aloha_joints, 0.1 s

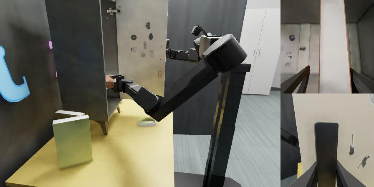R joints 28 66 -34 -88 -85 78 7, 280 -400 524, 44 88 16, 90 -45 0, 29. L joints 47 -5 -63 71 -48 -3 -20, 590 -126 363, 82 -57 0, 0 0 -100, 65. Camera 242 985 698, 13 -93 -34, -99 -14 0
[0.818, -0.080, -1.091, 1.238, -0.838, -0.055, -0.341, 0.65, 0.485, 1.147, -0.597, -1.534, -1.482, 1.368, 0.127, 0.29]

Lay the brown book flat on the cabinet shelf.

[0.792, -0.103, -1.107, 1.323, -0.841, -0.090, -0.390, 0.67, 0.492, 1.147, -0.596, -1.540, -1.485, 1.389, 0.128, 0.23]
